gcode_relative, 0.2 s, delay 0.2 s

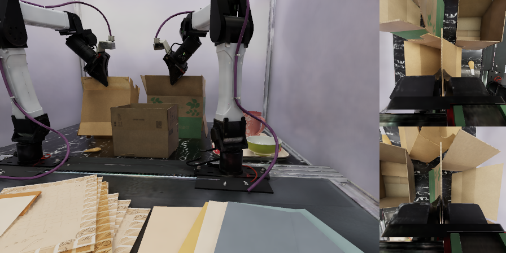R 334 -76 258, 28 69 -67, 93 -1 37, 2. L 278 185 252, 19 -69 -70, -98 -6 -21, 3. Camera -557 -257 250, 97 12 -20, 12 -99 0

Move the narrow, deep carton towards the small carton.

T1 G91 G1 X-0.6 Y0.0 Z0.1 A0.0 B0.0 C0.0 S0.0
T2 G91 G1 X-5.5 Y-0.3 Z-0.8 A0.0 B0.0 C0.0 S0.0
